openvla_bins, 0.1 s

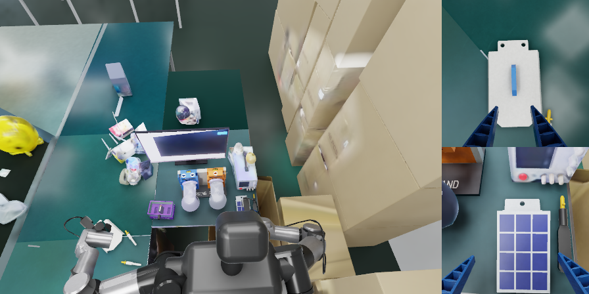R 132 382 1392, -8 -6 99, 99 -10 8, 100. L -633 460 1251, -39 23 89, 60 -67 44, 37. Camera 1450, 0 -55 -83

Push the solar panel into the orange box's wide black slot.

130 128 129 128 130 129 255 128 128 128 128 128 128 92
